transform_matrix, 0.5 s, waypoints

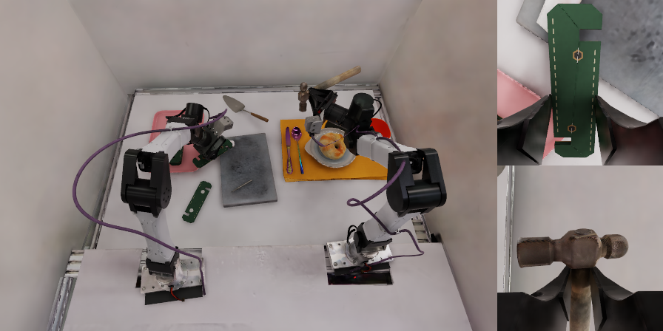R 477 -203 273, 68 73 -6, 8 0 100, 19. L 416 155 79, 27 -41 -87, -83 -56 1, 48. Camera -148 63 954, 49 -4 -87, -11 -99 -2
right matrix: -0.726 0.085 0.683 0.477 0.685 0.001 0.728 -0.203 0.061 0.996 -0.059 0.273; gripper: 0.019
left matrix: 0.496 -0.826 0.266 0.416 -0.717 -0.563 -0.410 0.155 0.489 0.012 -0.872 0.079; gripper: 0.048

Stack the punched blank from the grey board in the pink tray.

right matrix: -0.726 0.086 0.682 0.477 0.685 0.001 0.728 -0.203 0.062 0.996 -0.059 0.273; gripper: 0.000
left matrix: 0.780 -0.290 0.555 0.486 -0.243 -0.957 -0.157 0.274 0.577 -0.012 -0.817 0.101; gripper: 0.030
